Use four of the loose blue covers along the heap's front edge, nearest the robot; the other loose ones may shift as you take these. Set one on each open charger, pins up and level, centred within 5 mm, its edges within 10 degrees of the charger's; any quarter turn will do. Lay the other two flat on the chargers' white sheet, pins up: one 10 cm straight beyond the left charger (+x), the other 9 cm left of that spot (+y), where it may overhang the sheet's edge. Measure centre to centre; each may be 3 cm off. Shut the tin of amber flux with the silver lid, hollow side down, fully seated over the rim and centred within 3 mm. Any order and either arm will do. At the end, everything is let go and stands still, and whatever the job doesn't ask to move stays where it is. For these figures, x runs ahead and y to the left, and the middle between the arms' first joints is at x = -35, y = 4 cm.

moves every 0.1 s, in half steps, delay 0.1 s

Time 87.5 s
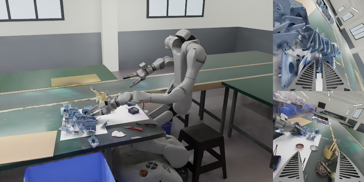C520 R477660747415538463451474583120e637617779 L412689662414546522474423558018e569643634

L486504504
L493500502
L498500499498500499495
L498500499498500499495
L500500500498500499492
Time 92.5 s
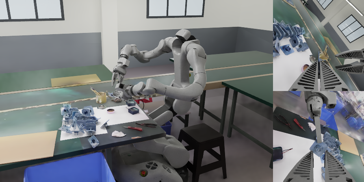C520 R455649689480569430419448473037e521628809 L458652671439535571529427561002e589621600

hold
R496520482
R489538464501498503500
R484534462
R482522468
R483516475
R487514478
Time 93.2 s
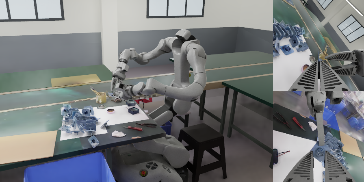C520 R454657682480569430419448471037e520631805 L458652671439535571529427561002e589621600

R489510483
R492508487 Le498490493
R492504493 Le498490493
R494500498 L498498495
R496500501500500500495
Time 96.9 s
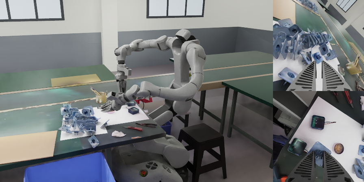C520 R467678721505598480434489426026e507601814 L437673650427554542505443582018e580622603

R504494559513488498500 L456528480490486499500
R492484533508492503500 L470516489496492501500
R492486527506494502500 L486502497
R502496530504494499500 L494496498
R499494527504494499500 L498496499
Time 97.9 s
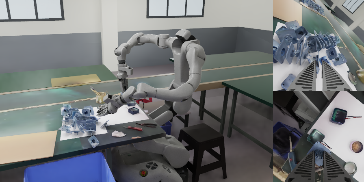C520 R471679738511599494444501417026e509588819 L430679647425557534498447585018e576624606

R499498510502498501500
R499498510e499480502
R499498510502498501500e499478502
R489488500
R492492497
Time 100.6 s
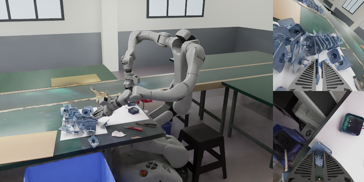C520 R485696733511599496446503416026e504581815 L421686651423555532499449586018e568626611

R500506500 L499506502
R501504503 L502506501
R501504503501502498514 L502506501500500500495
R502504501501502498513 L502506501500500500495
R504502501501500498509 L503508499498500499492
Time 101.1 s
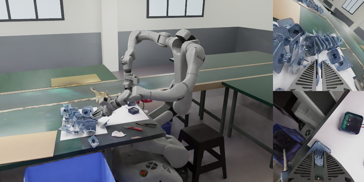C520 R484697733511599496446503416034e504581814 L421686652423555532499449586014e567626611

L503506499498500499494
L502504501500500500495
L502502501500500500495
hold
hold
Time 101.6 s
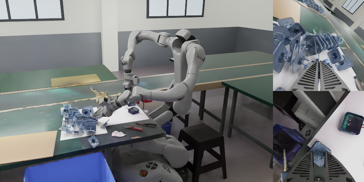C520 R484697733511599496446503416038e504581814 L421687652423555532499449586002e568626611

hold
L500500500500500500505
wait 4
R500482500 L510482495
R498464499 L518464492
R486440493 L521454495494504506500
R476428489 L522456499485510514500
R469432474495500502500 L517468500481512517500
R463440461493500502500 L512478502481512517500
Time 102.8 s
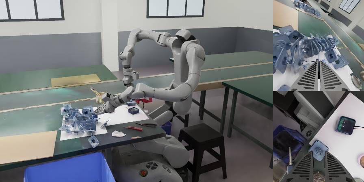C520 R483686731512599496446504416038e504577814 L425678651421553531506456589002e573625608

R465450460e478458473 L509486505484510515500
R467454456497498501500e474454465 L509484505484510515500
R459448449496498505500 L510486508481510517500
R461452450494498504500 L510486508482510515500
R466458452 L511486510484510515500
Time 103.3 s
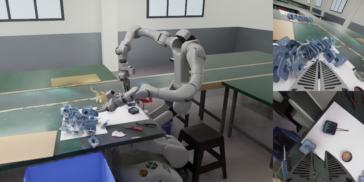C520 R475673720512599492446500416038e499569808 L429675653417547530519473594002e579625605

R467458450497500501500 L510484508481510517500
R470460453497500501500e482464460 L511488510482510515500
R472464454496498501500e484462460 L511486510483510513500
R462456446494498504500 L511486510482512515500
R465458449 L511486510482510515500
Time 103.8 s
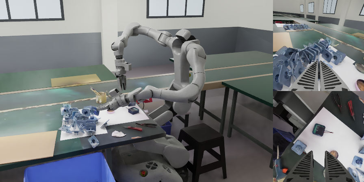C520 R468663708512599489446497416038e494563798 L432673656414541530530492595002e583624603

R468458448497500503500 L513488511482510515500
R468460446496500501500 L512486513480510514500
R471466449 L513488511481510512500
R471468451497500501500e493470455 L512486513480510514500
R469464449495500502500e495466456 L512486513480510514500e515502499
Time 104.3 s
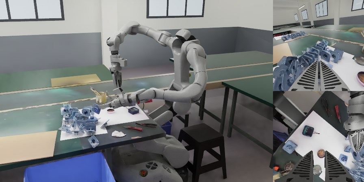C520 R460653695512598485446494416038e491559788 L436671658412536531537513592002e586623602

R464456447494498506500 L514488514483508513500
R466458447494500504500 L514488514483508513500
R468460446495500502500 L516490514480510514500
R469466451497500503500 L513488511480510514500
R484482473e502480471 L516486514478510515500
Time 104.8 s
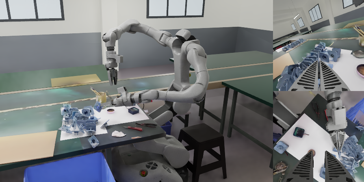C520 R452643682509598480446488417038e490555778 L440670662410531532542534584002e589622601

R496496492e506476489 L519482517472512518500
R494494498 L522482521472514520500
R495494496 L521482518472512520500
R496498499 L523484519470512519500
R496498501e507478498 L525484519470512519500
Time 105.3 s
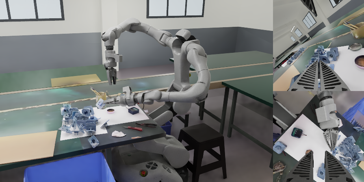C520 R452642680509598480446488416038e490552775 L445668666409524535542560568002e592620599

R496500501e508476496 L523484519469512521500
R495492496 L525484519469514521500
L525484519470514519500
L526482518470512519500
L523482519472512520500
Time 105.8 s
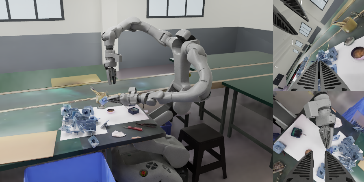C520 R451641680509598480446488417038e491550774 L452666670410519539535583543002e594617597

Re508476496 L525484519472512520500
Re508474494 L526484518470512519500
R499494496 L526484518470512519500
L524484515471512522500
L524484515471514522500
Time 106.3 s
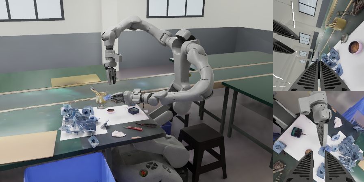C520 R451641680508598480446488416038e491547773 L458664674411514544522596515002e596614596

L516492510483508511500
L513492507486506510500e511500500
Re508480494 L514490509483508513500e511500500
Re508480494 L518496509483508511500
R497494497 L509498503491504507500
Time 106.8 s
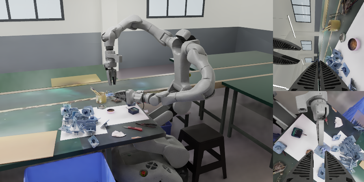C520 R451642680509598480446488417038e492546773 L462662676413511549510599496002e598612595

L508496503492504506500
L509498505491504507500
L509496503491504507500
L509496503491504507500
Re508482496 L508496503491504507500
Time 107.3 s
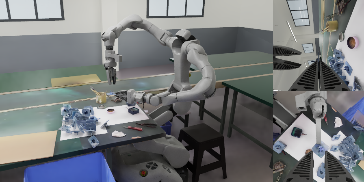C520 R451642680509598480446488417038e492545773 L464661676415509551503599487002e599611594

Re508482494 L509496505492504506500
R499494497 L506498502495502502500
hold
hold
hold
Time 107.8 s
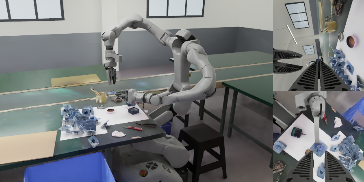C520 R451642680508598480446488417038e493543772 L466661677415509553499599483002e599610594

hold
hold
hold
hold
R501526492
R501552485499502497500
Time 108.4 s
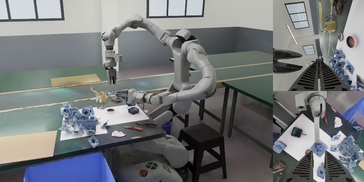C520 R451642680508598480446487417038e493543772 L466661677415509553499599483002e599610594

R506562489
R504556495
R503544497
R503538499
R502530501
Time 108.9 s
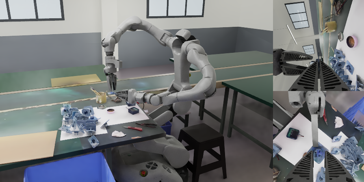C520 R452652676509597479446487417038e491547769 L466661677415509553499599483002e599610594

R499526502
R499518504
R499512504
R498506506502502501495
R498506506502502501495
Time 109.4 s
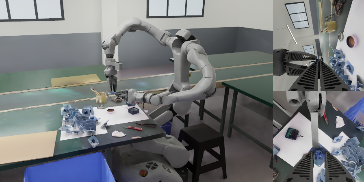C520 R452656676510597479446487417037e491549768 L466661677415509553499598483002e599610594

R499506504502500501490
R499504504500500500490
R499504504500500500490
R499502504500500500490
R499502502502500501495
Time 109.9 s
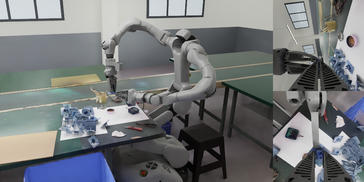C520 R452656676510597479445487417026e491549768 L466661677415509552499598483002e599610594

R499502502502500501495
R499502502500500500495 L499500502500502500522
R499502502500500500505 L499500502500502500522
R500500500 L499500497500500500515
hold
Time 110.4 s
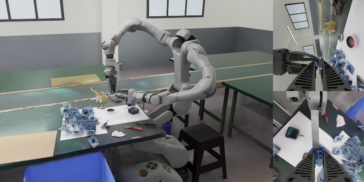C520 R452656677509597480445488417026e491549768 L466661677416509553499598483022e599610594

hold
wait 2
R489502507 L517498489
R478502515 L533498478
R491518531504494501500 L542502466496496494500
R509532541508488503500 L542508460490492486500e543444488
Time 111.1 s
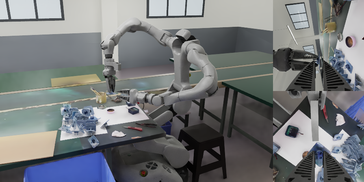C520 R449657679509598480446488417026e490550769 L470661674415509553500598482023e601607593

R527540544509482503500 L525518460485488478495e535448491
R531540543509480503500 L514538467485486471495
R526526528508484501500e498506512 L504526478490490481500
R532526524506484500500e499508510 L494520475489488483500
R547538529507482498500 L487526466487486478500
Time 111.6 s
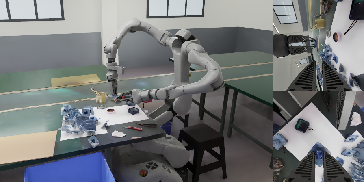C520 R455666688509599489458494409026e490550771 L474665665414529542519594473018e607597591

R541534527506484500500 L487514472489488483500
R545528518506484500500 L481516470491488484500e499520504
R553530517507482498500 L477528464490484480500e494536506
R546524514505484498500e499506504 L488534474492488482500
R549522511505484498500e499508504 L481526470491488484500
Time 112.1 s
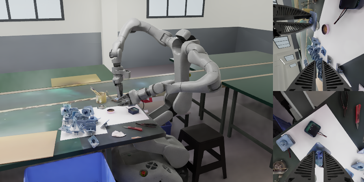C520 R466675694511599497471500404026e490551771 L470672657417548527539586467018e606600592

R562526510503484497500 L477532458488484479500
R554524509503488497500 L476520466491486484500
R525510502503494499500 L475514470492486487500e473542511
R504504501 L478522467493486485500e467542514
L478522471495488485500
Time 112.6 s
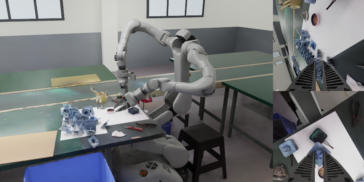C520 R477679695513599501481503402026e490552771 L467679648424563513556575466018e599608593

L483510481495492490500
L487504483496492492500
L490508481496492492500
L492508482496492492500
L492504487496494494500
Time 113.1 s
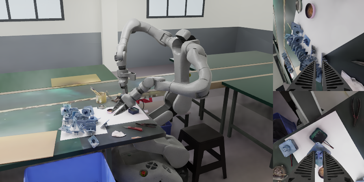C520 R477680695513599501481503402026e490552771 L464683643430571504566568468018e593613595

L493504489498496495500
L493504489498496495500
L494504492498496495500
L494502492
L494502492499496497500
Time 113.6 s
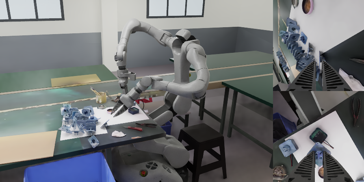C520 R477680695512599501481503402026e490552771 L463684641433574500570564469018e589614596

L496504492
L497500497
hold
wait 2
R529502496 L488512498
R559506489 L477526494497500501500
